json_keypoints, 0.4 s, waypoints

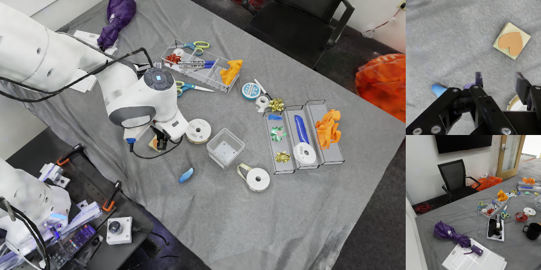R 398 -145 125, -5 8 -100, 78 63 1, 44. Camera 166 -514 985, 35 29 -89, 64 -77 0
{"arm": {"points": [404.0, -154.5, 244.0, 372.9, -164.7, 124.2, 422.3, -124.7, 124.9]}}

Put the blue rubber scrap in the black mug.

{"arm": {"points": [434.3, -234.8, 227.7, 397.9, -257.6, 111.1, 416.9, -196.6, 110.8]}}
